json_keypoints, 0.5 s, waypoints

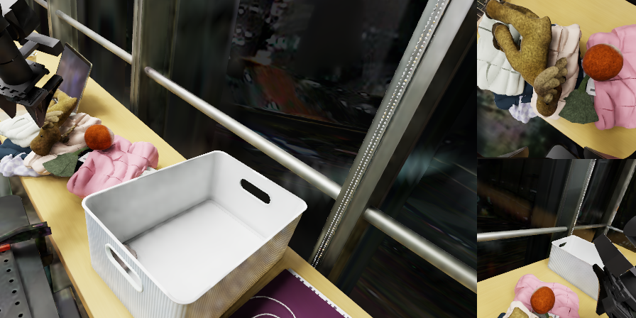R 352 347 199, 36 34 -87, 66 -75 -3, 68. Camera 310 -412 551, 59 64 -48, 79 -57 21
{"arm": {"points": [308.6, 306.2, 302.8, 322.8, 380.5, 199.8, 380.4, 314.3, 197.5]}}

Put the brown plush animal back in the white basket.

{"arm": {"points": [331.8, 347.1, 189.6, 350.7, 428.9, 93.3, 406.0, 361.0, 86.5]}}
